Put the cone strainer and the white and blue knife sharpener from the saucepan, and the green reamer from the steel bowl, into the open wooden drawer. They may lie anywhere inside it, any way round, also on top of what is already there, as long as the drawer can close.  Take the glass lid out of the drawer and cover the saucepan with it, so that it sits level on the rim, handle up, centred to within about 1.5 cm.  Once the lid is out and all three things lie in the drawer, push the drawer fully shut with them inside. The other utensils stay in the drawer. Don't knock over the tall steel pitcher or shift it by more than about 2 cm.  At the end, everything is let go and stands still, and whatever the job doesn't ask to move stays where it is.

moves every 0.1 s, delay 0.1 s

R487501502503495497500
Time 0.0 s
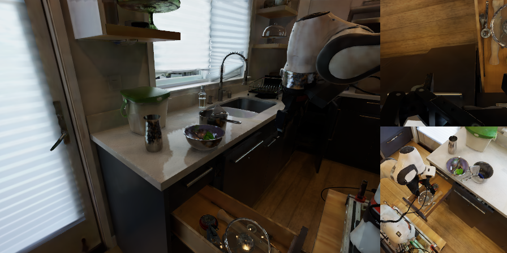C522 R585566397512597522421523444088e668488306

R473503504505491493500
R460504509507485490500
R451504513508482488500
R456502514506485489500
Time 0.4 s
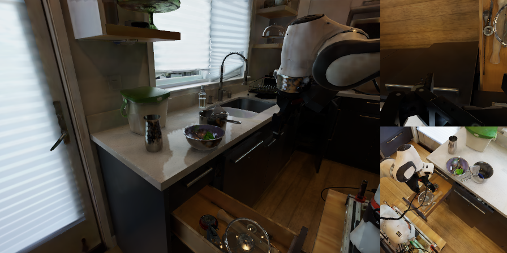C522 R579567397515595528427530439088e665486308

R455501519504484489500
R454500524503482489500
R460499523502484491500
R461498528501482491500
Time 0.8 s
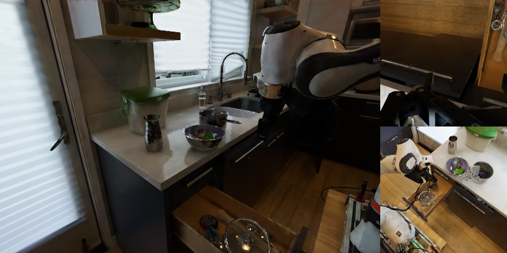C522 R568569401519591536441540430088e655480315

R461497534500480491500
R467496532500483493500
R468496537499482493500
R468496541498480493500
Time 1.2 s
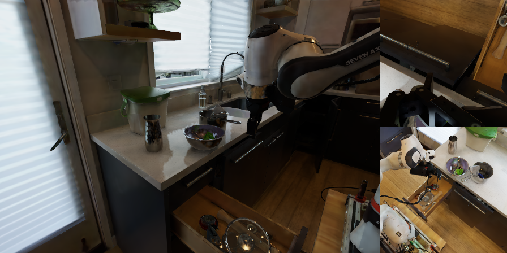C522 R559569408518590540457544421088e647476324

R473495537498482494500
R475494542496482495492
R476493546495480495492
R480493542496482496494
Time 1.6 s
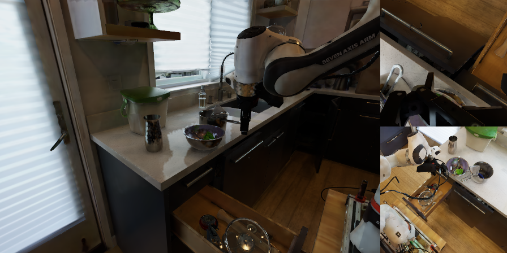C522 R553568417516590541474543414083e640474331

R482493546495481497496
R482492548494480497500
R485492542495482497500
R486491544494481498500
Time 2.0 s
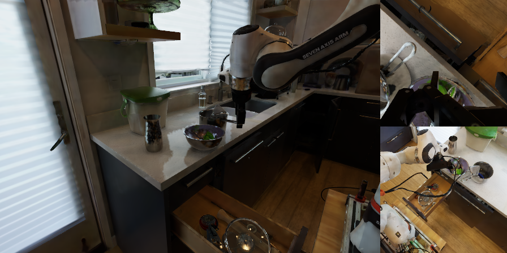C522 R549567429511592538492539408075e636473338

R485491545493479498500
R487492537494483499500
R488491540493481500491
R488491543492479501491
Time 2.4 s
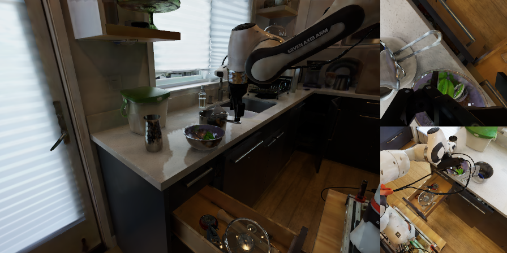C522 R548565440507593535510535407075e633473344

R490492534494483501493
R492490539494482501496
R492489541493479502500
R494487545492475503491
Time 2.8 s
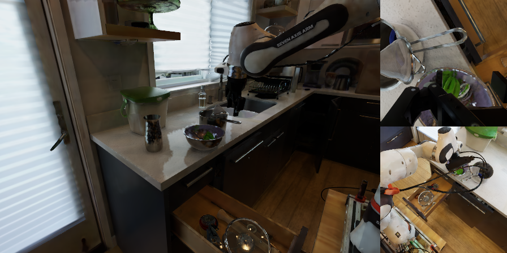C522 R547563449502595530527529408064e631474349

R496486549492473503500
R499486549492473503492
R500487546492473503495
R501487542492472504491
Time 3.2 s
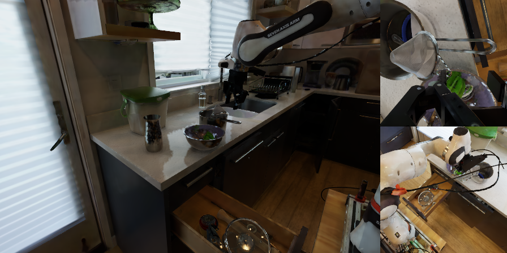C522 R548560462492597522549523416055e628475356

R502487539492472504495
R503488537493472505492
R504488536493472505495
R503489534493472506491
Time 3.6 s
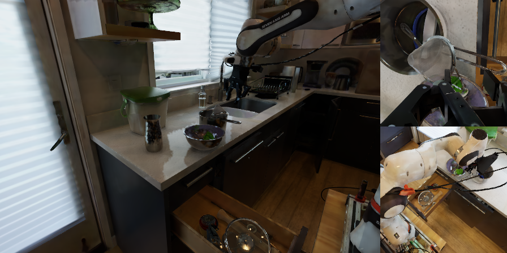C522 R551557472484598513569520430045e625477363

R503490533493472506495
R501492533494471507494
R500494533494471507500
R496499534495471507500
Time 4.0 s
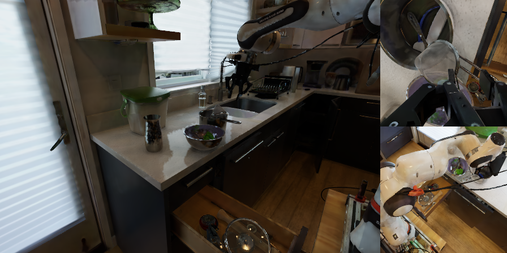C522 R555555480477597501584520450037e623480371

R493502535495472508500
R484510538495472508500
R476517540495472508500
R477514532496479507500
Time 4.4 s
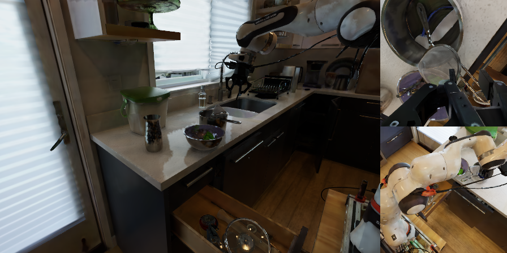C522 R555557486474596492593523470036e620485381

R472516529497483506500
R471515525498487505500
R471512522499489505500
R474510520499490505500
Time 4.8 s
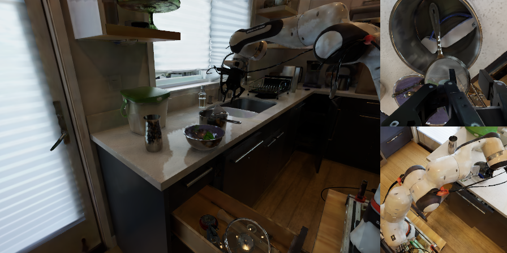C522 R549565495473595483596526488036e615497395

R479507517499492505500e496536531
R482504515499494504500e499531527
R487502513499496503500
R491501512500497502500
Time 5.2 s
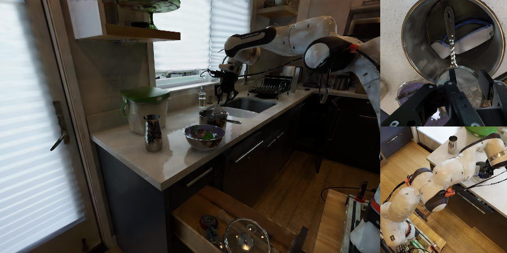C522 R542569498471594481596529494036e613504402

R492501510
R492501508
R493501507
R493501507
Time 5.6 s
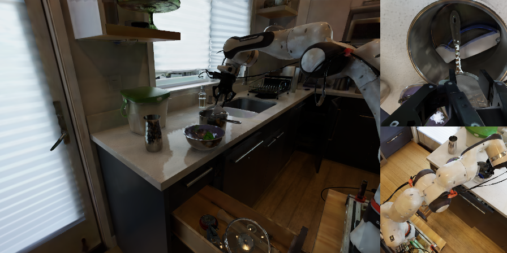C522 R540571500469593480595531495036e612508405

R495499506e499517512
R497498505e500515510
R498497504
R501496504
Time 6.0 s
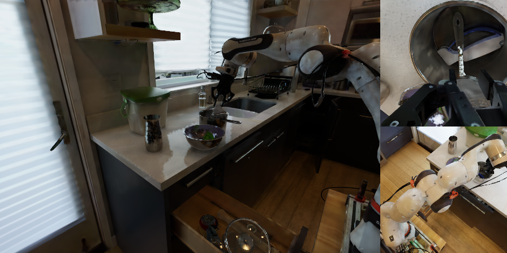C522 R538572500470593480595530497036e612510406

R501495504
R501495503
R500496503
R500498502
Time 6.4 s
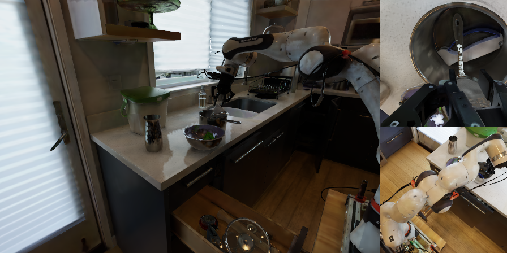C522 R538571501470593480595530496036e612511407

hold
hold
hold
hold
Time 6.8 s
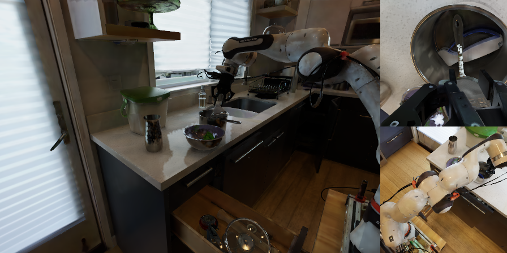C522 R538571501470593480595530496036e612512407

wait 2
R498509496498499499500
R496518494496498499500
R492530491495496499500
R489539491494495500500
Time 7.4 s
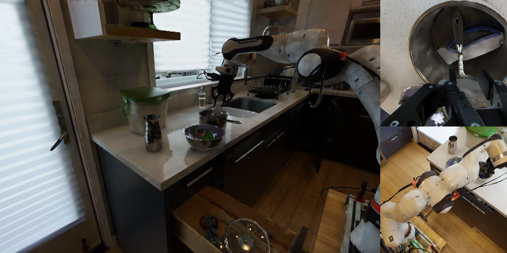C522 R538573500470593477595530496036e612514408

R488541491494495500500
R488540491495495500500
R489533492496495500500
R490526493497495500500e498519509
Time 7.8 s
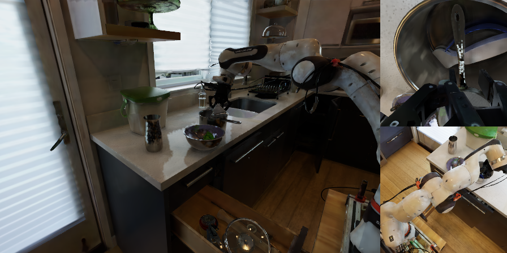C522 R535585497472591470596528496036e610519411

R492517495498495501500e500515507
R494510497499497501500
R497505499
R498502500
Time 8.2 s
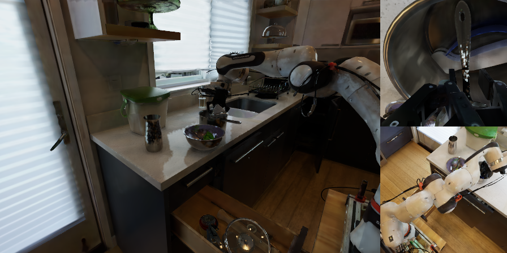C522 R533591495473590467596528499036e609524413

R498501499
R498501499
R498501499
Re505502503
R498501499e506502503
R498501500
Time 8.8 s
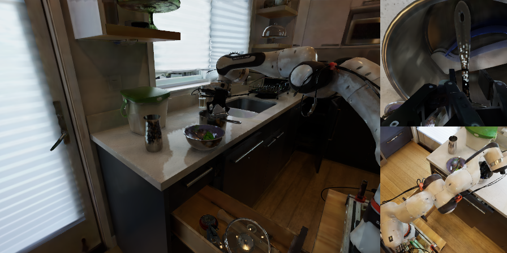C522 R533591495474590467596528499036e610524413

hold
R498501501
R497500500501500500464
R497499500501500500464
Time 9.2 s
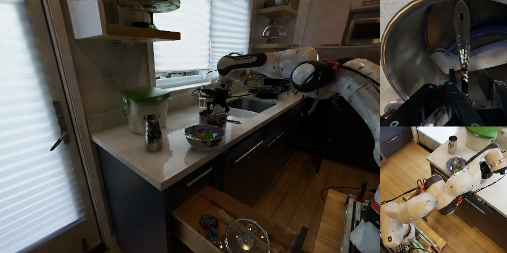C522 R533592494473590466596528499035e611525414

R498499501501500500466
R500499501501500500476
R502491499500500500486
R503483496500500500491e509491499
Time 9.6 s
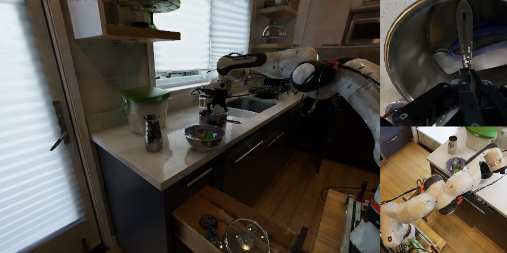C522 R533591495473590466596529500009e611525414

R506468491500501500491e513480496
R508456487499501500491
R514444480498505498491
R519436473498509496491
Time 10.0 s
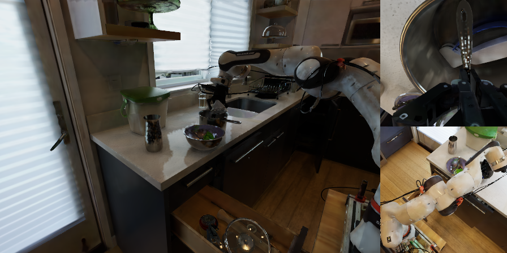C522 R532584495470590468595531498009e613522413

R521436468497512495491
R522438465496513495491
R520450466496512495491
R519462469495510496491
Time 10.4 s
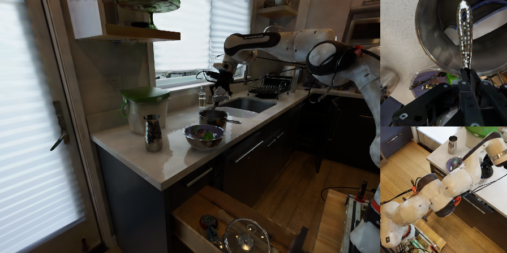C522 R535565492469591472595528486009e618510408

R514480474495507497491
R511492479496504498491
R508499482496502499491
R506501485496501500491
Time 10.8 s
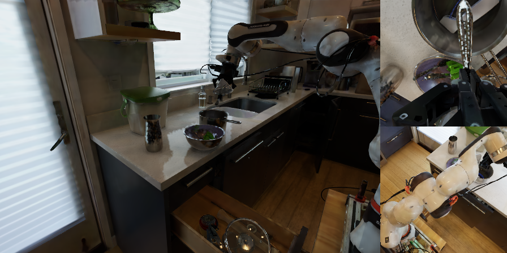C522 R538558488470592473595525480009e621503404

R504500487497501500491
R504498489
R504497491
R503498494
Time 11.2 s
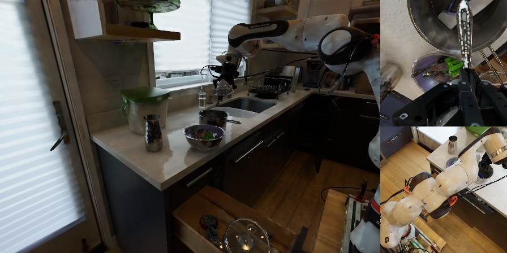C522 R539558486470591471594525478009e621502403

R502500497
R501502499
R500503501
R499503502
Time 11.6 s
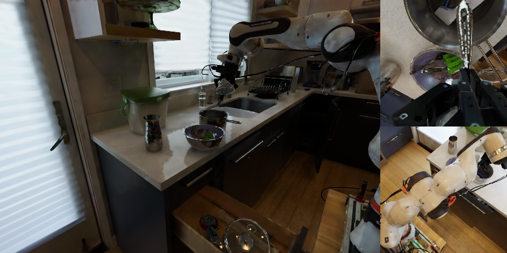C522 R540557484470591471594524478009e622500401

R498501502
R498500502
R498499501
R498499501
R498500501
R498500501
R499500502
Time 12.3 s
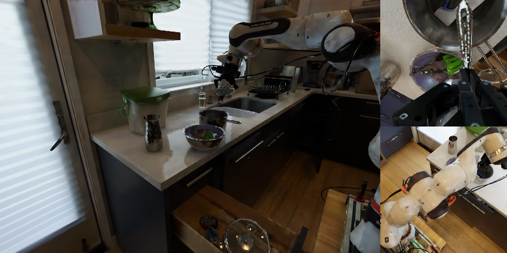C522 R540558484470591471594524477009e622500401

hold
R500500502
R500499502
hold
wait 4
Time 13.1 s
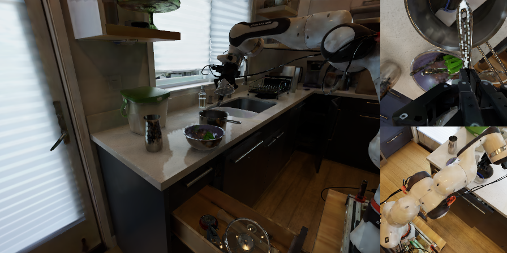C522 R540557484470591472594524478009e622499401

hold
R508504491499503499491
R517506481499507497491
R527508471499512494491
R536509461499516492491
R542509454499518490491
R545511449500519489491
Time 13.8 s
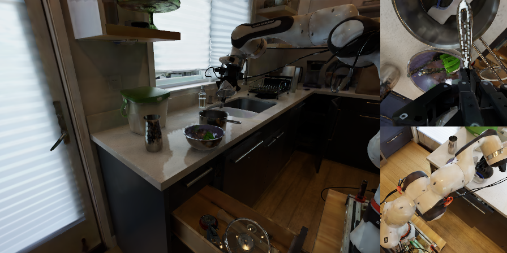C522 R543559480469591472593522470009e625494396

R546514447500519489491
R546517446500520489491
R537516456501516491491
R535519456501516491491
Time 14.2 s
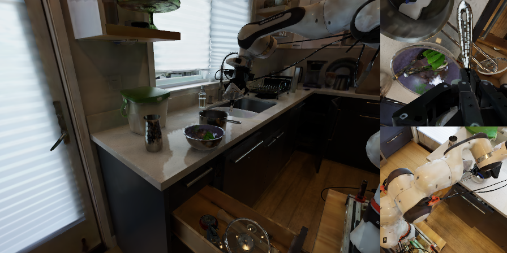C522 R552561470472592474589515457009e628484382

R534522455501517491491
R535526451501519491491
R530521460501515492491
R527524459502516492491
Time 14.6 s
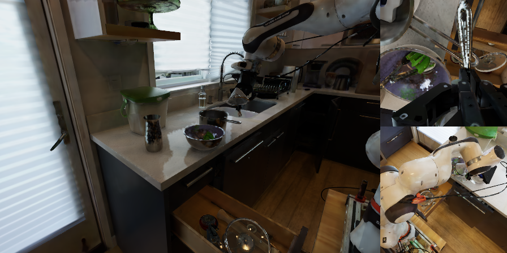C522 R558565460474594477583510445009e629479371

R524528458502517492491
R523534454502519492491
R520529461502515493491
R516531461502515493491
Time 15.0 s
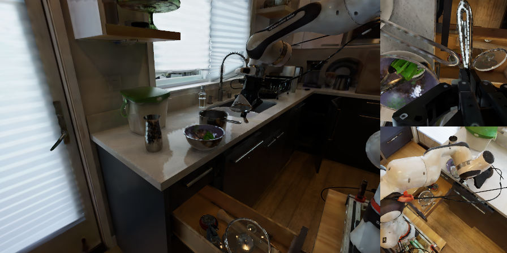C522 R562571451476595480576506435009e628476361

R511534460502516493491
R509539457502518493491
R509533464502514494491
R509535465502514494491
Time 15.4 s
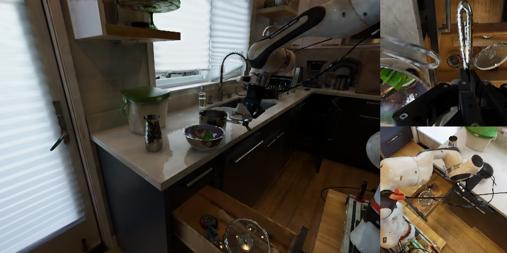C522 R561579443477596483567503426009e628474353

R507537466502515494491
R505542464502517493491
R507535470502513494491
R506536470502513494491
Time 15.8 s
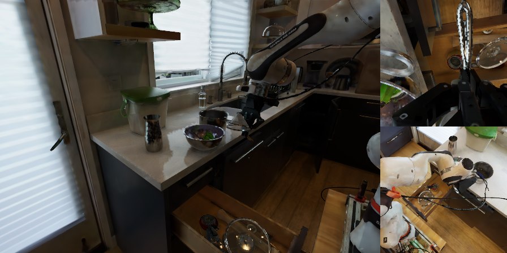C522 R559588435477596485558501419009e627474350

R505538471502514494491
R502543470502515494491
R504535474502512494491
R503538475502511495491
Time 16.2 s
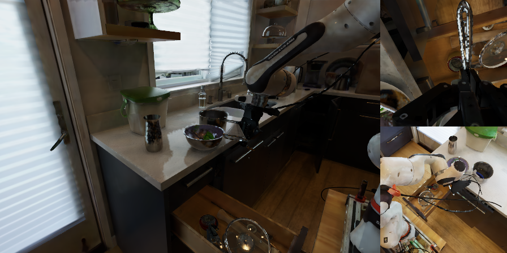C522 R557597429479597488549500413009e626474349

R501541476501511495491
R498548474501512495491
R501540478501510496491
R500543479501509496491
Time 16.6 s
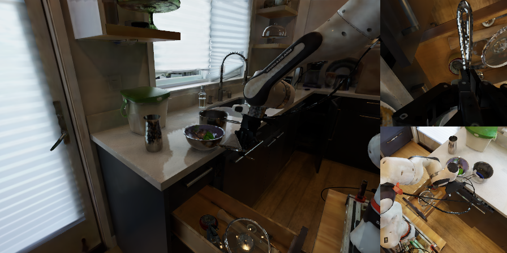C522 R554606423480598491541500409009e624475351

R500544481501509495491
R498549479501509495491
R500541482501507495491
R498543481501506496491
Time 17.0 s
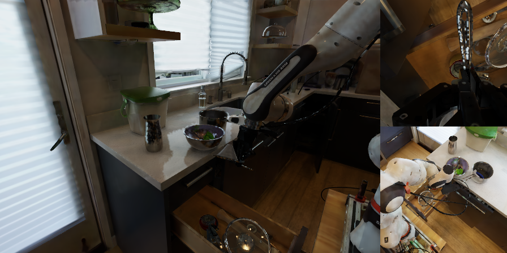C522 R551616419481598492533499405009e623476359

R497544482502506497491
R495549480502507497491
R498540481501505498491
R497541481500505498491
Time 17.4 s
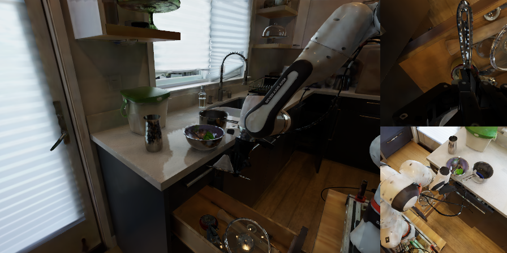C522 R548627416483598495527500404009e620480370

R495542483501504498491
R494540485501504498491
R491541485501504499491
R489541487501503499491
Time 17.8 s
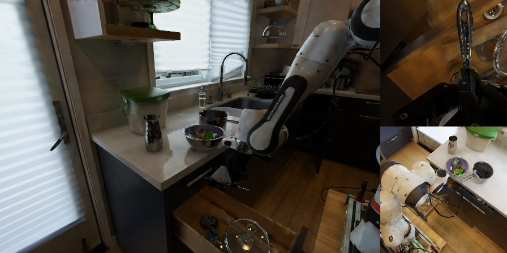C522 R546638413485599496522499403009e615485378

R490537490
R490534492
R491529493500501502491
R492525494499500504491
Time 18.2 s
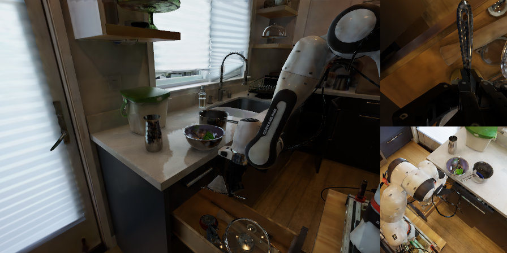C522 R543649411485599497520500402009e607492384

R493524494499500505491
R494523493499500506491
R497517493499499505491
R498516492499498505491
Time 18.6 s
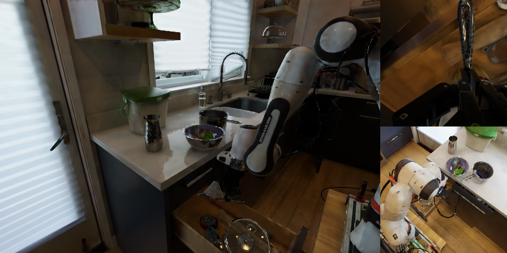C522 R541654412482598497519500402009e603497388

R499516491498498505491
R499515490498498505491
R499512490498498504491
R499511489498497504491
